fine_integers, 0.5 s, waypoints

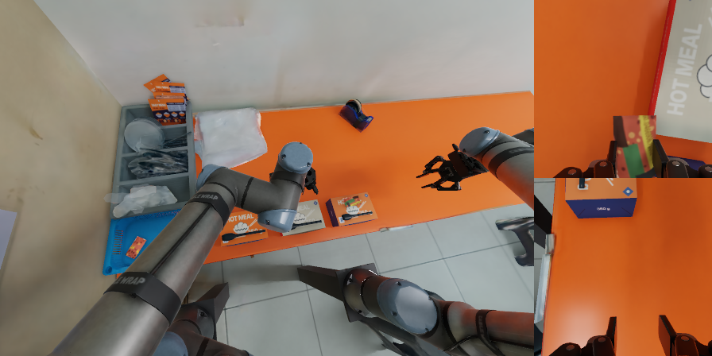R 340 -626 144, 0 34 -94, 100 0 0, 41. L 372 -42 114, 0 0 -100, -98 -19 0, 34. Camera 190 88 777, 37 -15 -92, -18 -98 9
34011,-62646,14357,-20340,-20329,-3619,4061,37184,-4194,11361,-24182,20027,-34,3447

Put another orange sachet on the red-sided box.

34007,-62643,14360,-20343,-20329,-3609,4045,32160,-13147,10170,-22322,22135,40,1473
